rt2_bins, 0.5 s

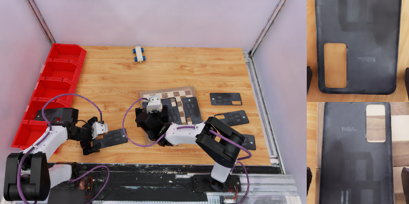R 297 -19 53, 86 11 -49, 12 -99 0, 91. L 177 231 18, 16 -61 -78, -96 -26 0, 91. Camera -157 -26 992, 49 0 -87, 2 -100 1

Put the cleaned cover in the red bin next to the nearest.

0 128 128 128 128 128 128 1 127 129 126 129 130 129 82
